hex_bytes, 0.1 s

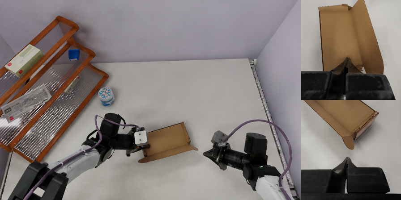R 221 844 210, -76 49 42, 49 1 87, 0. L 0 852 242, 92 39 8, 9 -1 -100, 0. Camera 918, 1 89 46, 100 -1 0

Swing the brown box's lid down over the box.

800800800800800800FFF7FD7FF7E980381C7F7FE4
